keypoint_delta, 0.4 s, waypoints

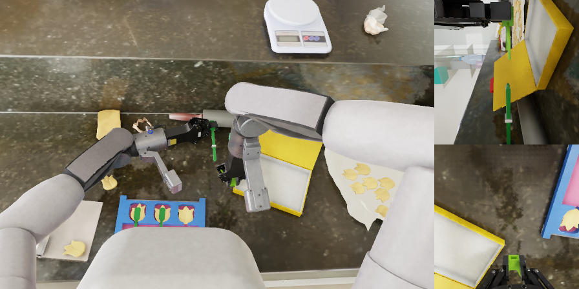R 107 753 414, -1 100 0, -98 0 -17, 14. L 61 760 584, 93 0 36, 0 100 0, 2. Camera 846, 7 82 57, 100 -9 0

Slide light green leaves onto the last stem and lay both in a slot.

R467498510489500495516500504 L500500500500496500500505500
